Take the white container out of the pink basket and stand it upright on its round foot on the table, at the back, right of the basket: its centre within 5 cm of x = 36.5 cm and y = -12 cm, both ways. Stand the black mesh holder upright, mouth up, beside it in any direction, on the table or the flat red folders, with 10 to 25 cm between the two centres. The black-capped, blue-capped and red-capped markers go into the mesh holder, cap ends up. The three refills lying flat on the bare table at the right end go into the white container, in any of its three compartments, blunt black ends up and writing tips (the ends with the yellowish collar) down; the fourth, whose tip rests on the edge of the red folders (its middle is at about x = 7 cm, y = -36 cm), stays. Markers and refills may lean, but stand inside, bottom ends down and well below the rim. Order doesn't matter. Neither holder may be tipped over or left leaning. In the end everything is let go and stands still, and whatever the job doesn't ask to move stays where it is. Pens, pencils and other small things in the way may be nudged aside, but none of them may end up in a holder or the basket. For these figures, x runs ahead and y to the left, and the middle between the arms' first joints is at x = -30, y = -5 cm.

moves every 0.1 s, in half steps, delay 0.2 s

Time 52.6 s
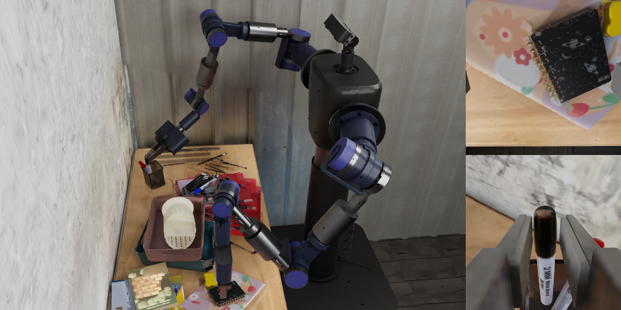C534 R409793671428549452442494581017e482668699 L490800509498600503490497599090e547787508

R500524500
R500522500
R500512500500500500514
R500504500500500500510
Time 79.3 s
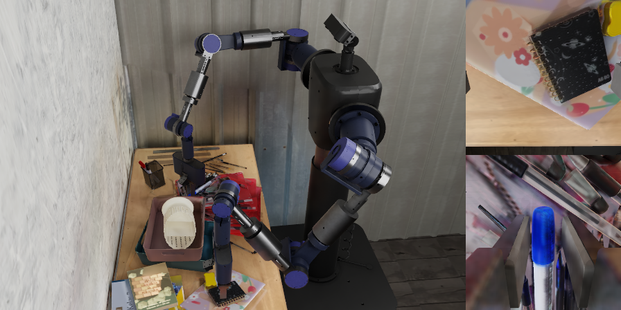C534 R454827655500600501424500565020e476678703 L490800509498600503490497599090e547787508

R504482504
R502478502
R500486500
R500496500
hold
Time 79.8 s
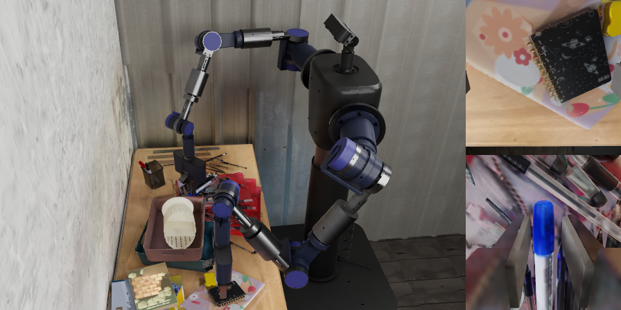C534 R455825655500600500423500564020e477676703 L490800509498600503490497599090e547787508

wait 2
R498502500
R496504498
R498506498
R500506498
R500502500500500500490
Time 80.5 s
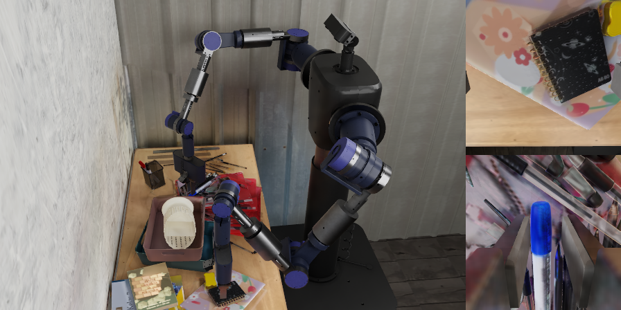C534 R454825655500600500423500564020e477675703 L490800509498600503490497599090e547787508

R500500500500500500490
hold
hold
hold
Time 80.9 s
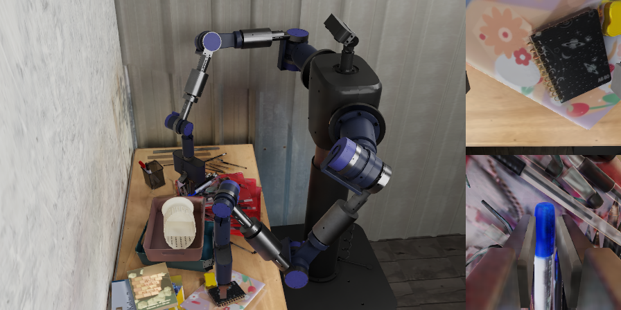C534 R454825655500600500424500565013e477676703 L490800509498600503490497599090e547787508

R494500495
R491500489
R489500489
R489500489
R493500491
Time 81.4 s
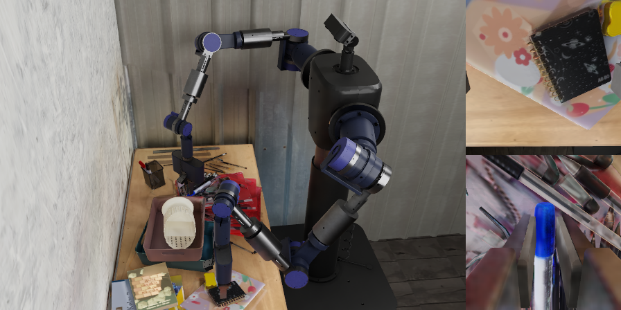C534 R453825655500600501424499564013e477677703 L490800509498600503490497599090e547787508

R495500493
R495500491
R495502491
R495502491
